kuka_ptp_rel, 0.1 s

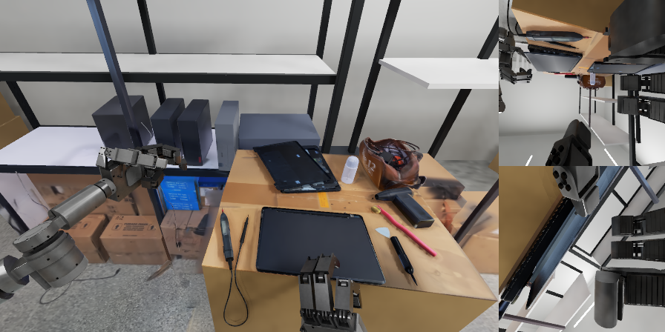R joints -107 94 -141 63 -18 93 97, 335 -155 55, 99 -12 1, 1 1 -100, 28, tips -60 -71 133, -64 -104 128, -41 -123 129, -6 -90 64. L joints -127 -49 -38 107 -165 35 -152, 552 199 186, -18 -97 15, 83 -24 -51, 53, tips -57 80 130, -65 138 125, -45 167 130, -11 105 33. Torso joints 145. Base. Camera 54 1 534, 81 -1 -58, -1 -100 0

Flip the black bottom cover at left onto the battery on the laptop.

R: PTP_REL {A1 0.21, A2 0.03, A3 0.05, A4 0.05, A5 0.09, A6 -0.02, A7 0.13}
R: GRIP(30.8)
L: GRIP(56.2)
